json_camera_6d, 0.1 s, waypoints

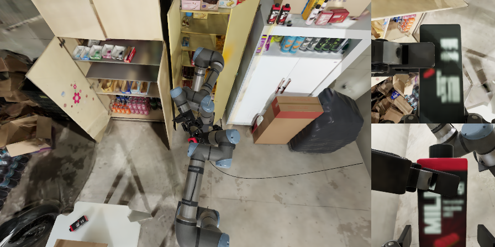R 73 70 1194, 44 88 20, -76 24 60, 81. L 48 102 1152, -61 13 78, 44 88 20, 43. Camera 1725, 0 -49 -87
{"right": {"position": [0.073, 0.070, 1.194], "rotation": [-0.481, 0.419, -0.770, -0.759, 0.240, 0.605], "gripper": 0.081}, "left": {"position": [0.048, 0.102, 1.152], "rotation": [0.656, -0.465, 0.594, 0.438, 0.876, 0.202], "gripper": 0.043}}

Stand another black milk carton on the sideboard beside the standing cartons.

{"right": {"position": [0.077, 0.075, 1.195], "rotation": [-0.473, 0.417, -0.776, -0.764, 0.244, 0.597], "gripper": 0.080}, "left": {"position": [0.048, 0.102, 1.152], "rotation": [0.653, -0.465, 0.598, 0.439, 0.876, 0.202], "gripper": 0.004}}
